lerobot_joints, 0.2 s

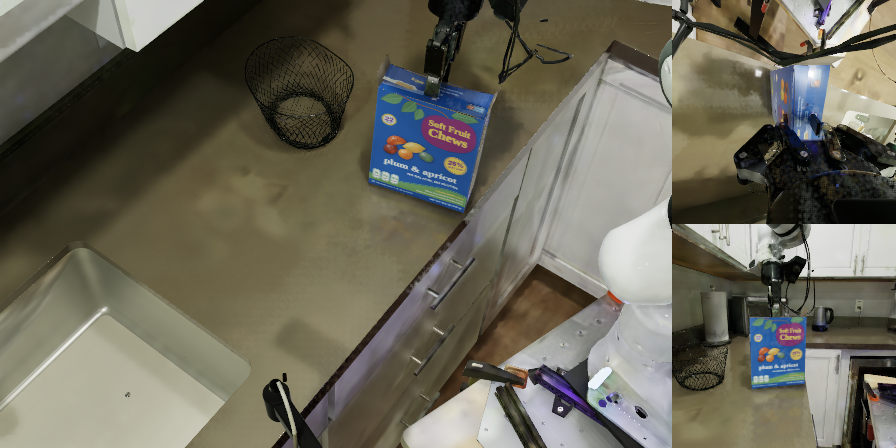R joints -23 -9 20 -125 20 104 -43, 454 55 214, -19 28 -94, -52 79 34, 44. Camera -263 732 1202, 48 -33 -81, -56 -83 0
{"j1.pos": -22.8, "j2.pos": -8.5, "j3.pos": 20.0, "j4.pos": -124.8, "j5.pos": 19.9, "j6.pos": 104.2, "j7.pos": -42.6, "grip.pos": 50}

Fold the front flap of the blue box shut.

{"j1.pos": -22.3, "j2.pos": -9.9, "j3.pos": 20.0, "j4.pos": -127.0, "j5.pos": 19.9, "j6.pos": 106.0, "j7.pos": -42.5, "grip.pos": 50}
